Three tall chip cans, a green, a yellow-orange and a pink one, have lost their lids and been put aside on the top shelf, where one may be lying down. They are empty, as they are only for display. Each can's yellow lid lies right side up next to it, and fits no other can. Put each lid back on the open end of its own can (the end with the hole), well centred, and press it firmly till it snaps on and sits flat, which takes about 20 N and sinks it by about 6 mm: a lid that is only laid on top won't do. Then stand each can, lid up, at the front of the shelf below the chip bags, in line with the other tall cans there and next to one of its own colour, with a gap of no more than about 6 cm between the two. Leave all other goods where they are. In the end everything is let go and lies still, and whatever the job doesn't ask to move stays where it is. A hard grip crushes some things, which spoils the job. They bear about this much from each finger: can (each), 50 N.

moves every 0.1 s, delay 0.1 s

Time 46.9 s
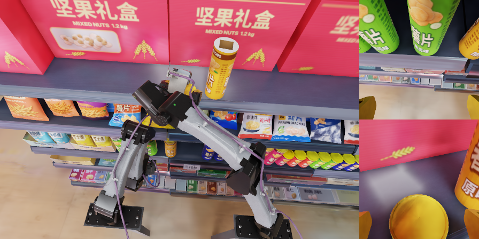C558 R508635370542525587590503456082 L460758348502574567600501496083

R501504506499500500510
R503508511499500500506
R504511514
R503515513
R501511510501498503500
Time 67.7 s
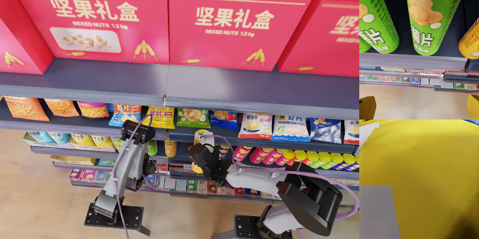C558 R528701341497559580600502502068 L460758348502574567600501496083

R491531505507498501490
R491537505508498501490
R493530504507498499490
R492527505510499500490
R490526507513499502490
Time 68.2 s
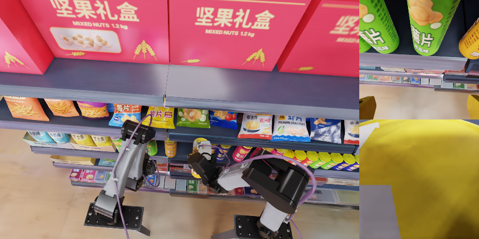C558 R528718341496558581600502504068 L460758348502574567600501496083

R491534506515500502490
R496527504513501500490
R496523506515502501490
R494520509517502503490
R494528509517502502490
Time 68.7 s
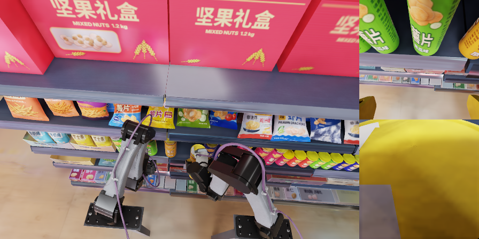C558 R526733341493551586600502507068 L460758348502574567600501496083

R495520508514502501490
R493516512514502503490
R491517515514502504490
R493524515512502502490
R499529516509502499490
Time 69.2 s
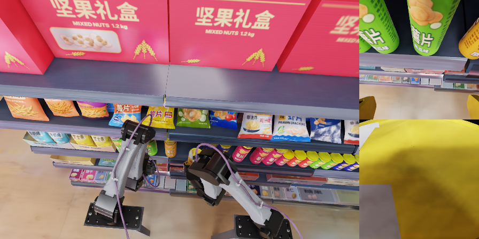C558 R524748343491540591600505508068 L460758348502574567600501496083

R501525518507503498490
R502518519506503499490
R503514519505502498490
R503512516503501497490
R502513514503500497490
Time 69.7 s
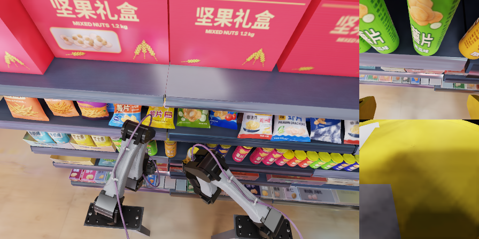C558 R523754351493535593600505506068 L460758348502574567600501496083

R501512509502500497490
R501512506501499497490
R502511505501499496490
R502511507501499497490
R502511508501500497490
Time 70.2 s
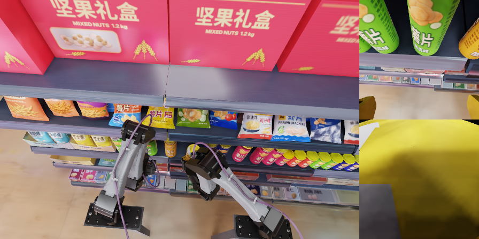C558 R523755354493533594600506506068 L460758348502574567600501496083

R503511505501500496490
R502510504501500496490
R502511503501499496490
R503512502500499496490
R504512500500500496490
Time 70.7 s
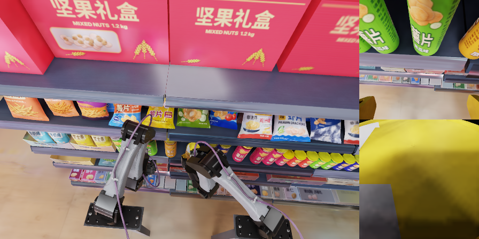C558 R522756357493532594600506506068 L460758348502574567600501496083

R504510499500500496490
R503510498500500496490
R503510498500500496490
R503510498500500497490
R503509498
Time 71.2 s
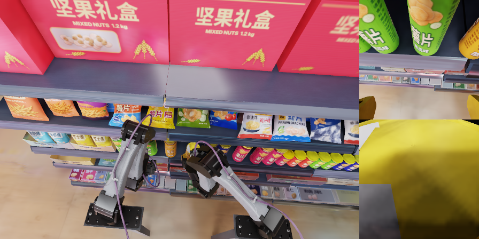C558 R523757358493532594600504506068 L460758348502574567600501496083

R503505498
hold
R499497501
R499497501
R500497501
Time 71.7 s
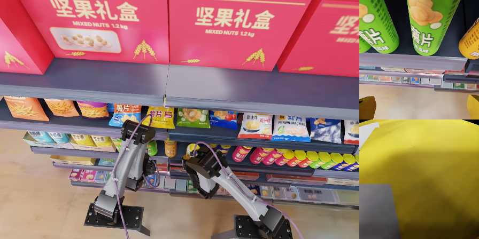C558 R523759357493533594600502507068 L460758348502574567600501496083

R500498501
hold
hold
R500499502
R500499503
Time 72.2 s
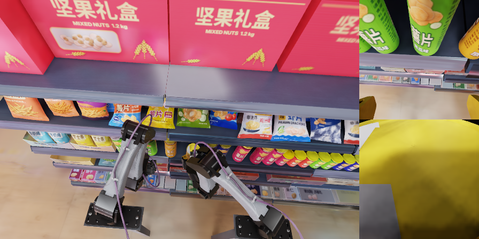C558 R523759357493533594600503506068 L460758348502574567600501496083

R499499507
R499500510
R499501515
R500503517
R499506517498499498490
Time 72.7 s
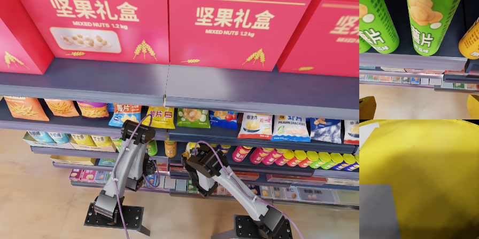C558 R523757362495529596600505504068 L460758348502574567600501496083

R498510515496497497490
R497514514495496496490
R498517513494496495490
R498519513494496495490
R498519512493496495490
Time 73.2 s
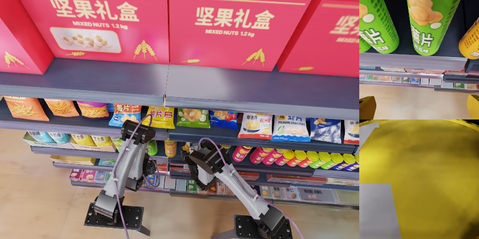C558 R522755369496526596600506503068 L460758348502574567600501496083

R497519512493496495490
R497518512493496496490
R497519511493496496490
R498520508493496496490
R499520504493496496490
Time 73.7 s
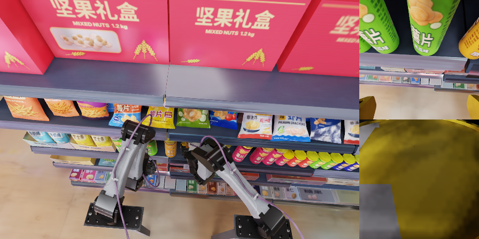C558 R522757376496527596600506503068 L460758348502574567600501496083

R499521501494496496490
R499522500494496496490
R498521499494496497490
R499520499494496497490
R499519499495496497490
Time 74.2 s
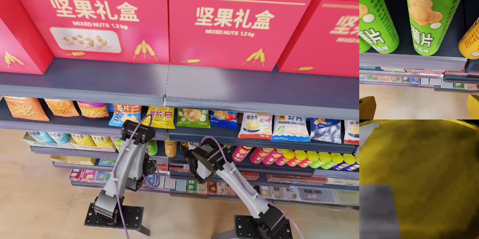C558 R522760377496528596600505503068 L460758348502574567600501496083

R499518499495496498490
R499517498495497498490
R499514498495497498490
R498512499495497498490
R498511499495497498490
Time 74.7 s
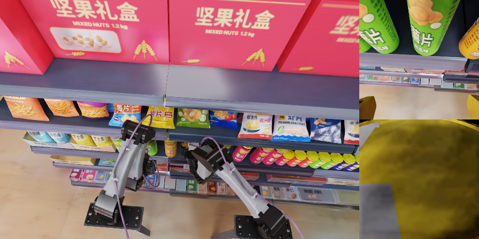C558 R522762377495528596600504504068 L460758348502574567600501496083

R499511498495497498490
R499511498495497498490
R499510498496497498490
R499507499497498499490
R500507498497498499490
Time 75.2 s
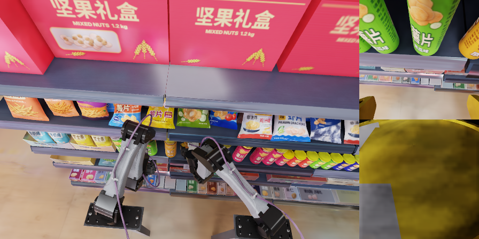C558 R521763378494530595600504505068 L460758348502574567600501496083

R500507498497499499490
R501507497
R501507497
R502506497
R502506497
R502506497
R501506497
R501506497
R502503497
R501501497
R502501497498500499516
R502501497498500499516
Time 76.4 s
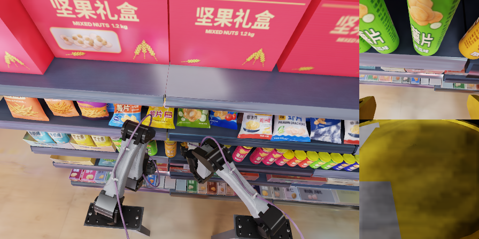C558 R521764378493531595600503506071 L460758348502574567600501496083

R502499498499500499512
R501491502
R500487504504502502500
R500486504505502503500
R499485503505502503500
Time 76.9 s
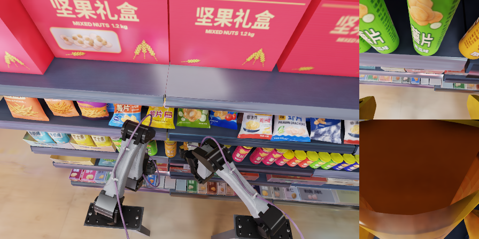C558 R522767376493537593600501508083 L460758348502574567600501496083

R499484503505502503500
R498482500505502503500
R498479497505502503500
R497476490506502503500
R496472487507502504500
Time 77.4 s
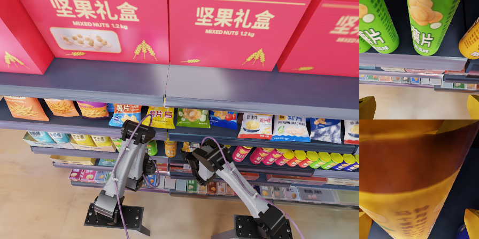C558 R524769372494539592600499507083 L460758348502574567600501496083

R493469480508501505500
R492468475508501506500
R493468470507502506500
R494470472506503507500
R494471477506503507500
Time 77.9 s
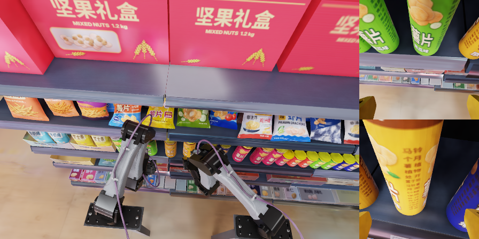C558 R526767358493541591600497509083 L460758348502574567600501496083

R493473491507504507500
R493475494507504507500
R493477494506504506500
R493477492505503506500
R494479492505503505500
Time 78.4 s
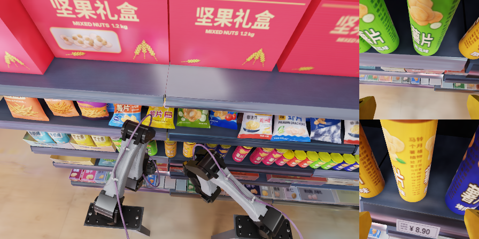C558 R526765350493541591600499508083 L460758348502574567600501496083

R493480495505503505500
R493481497505503505500
R492481501505502505500
R493481501505502505500
R493482500505502505500
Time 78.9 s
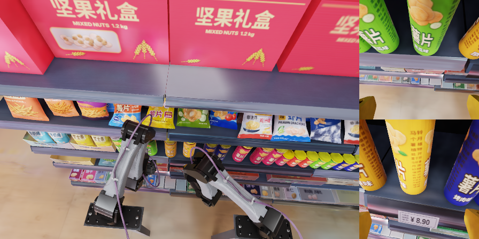C558 R527764346494542591600499507083 L460758348502574567600501496083

R493482497505502504500
R492482499505502504500
R491482502505502504500
R492482505506502504500
R492483506506502504500
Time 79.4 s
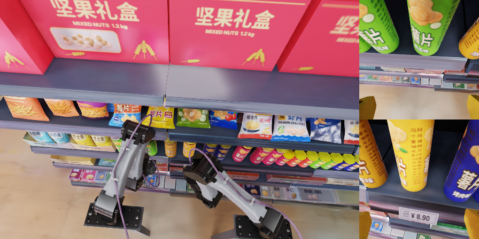C558 R527764344494542590600500507083 L460758348502574567600501496083

R492484505505502504500
R492484505505502504500
R493486504504502503500
R495490503503501503500
R499496501
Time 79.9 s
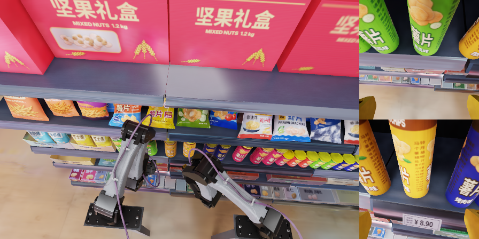C558 R525760345494538592600502506083 L460758348502574567600501496083

R501500500
hold
R501502499
R501502499
R501502499
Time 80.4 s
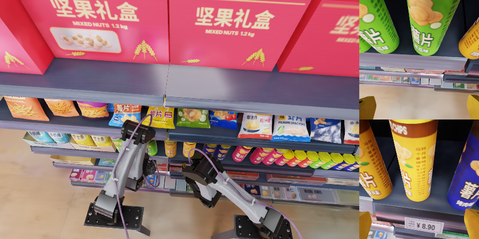C558 R524759345494537593600503505083 L460758348502574567600501496083

R501502499
hold
hold
hold
hold
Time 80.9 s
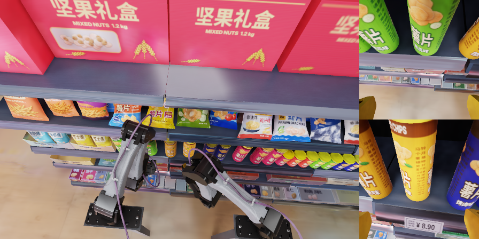C558 R525759345494537593600503505083 L460758348502574567600501496083

hold
hold
hold
hold
hold
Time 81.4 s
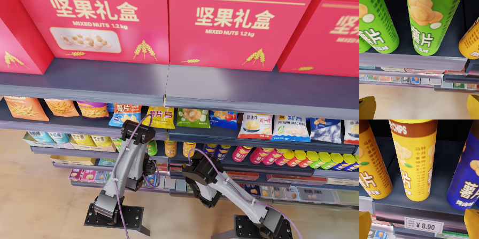C558 R525759345494537593600503505083 L460758348502574567600501496083

done
